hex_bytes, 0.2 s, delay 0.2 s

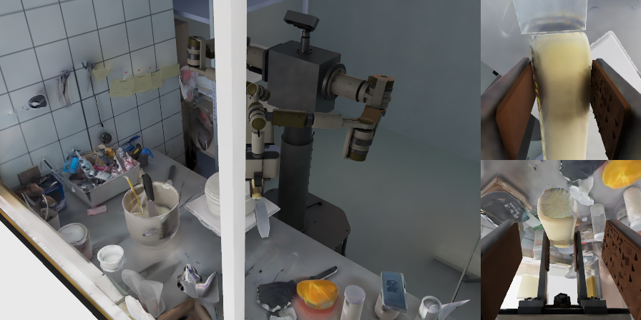R 55 965 1371, 2 72 -69, 100 0 3, 50. L 59 1008 1267, 0 100 5, -100 0 -4, 33. Camera 1366, 0 56 83, 100 0 0

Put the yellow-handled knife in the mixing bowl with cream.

80080080080080080065A78B7FF797800800800FFF
